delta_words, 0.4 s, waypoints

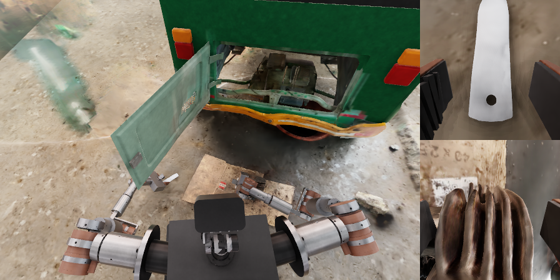R 163 1316 572, 8 78 62, 26 -61 75, 72. L -350 1449 638, 49 78 39, 63 0 -78, 51. Camera 1477, -2 83 56, 100 2 0

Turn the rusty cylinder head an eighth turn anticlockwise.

R right 2 down 17 away 14 tipaway 0 L left 11 up 57 near 13 tipaway 0 close 1
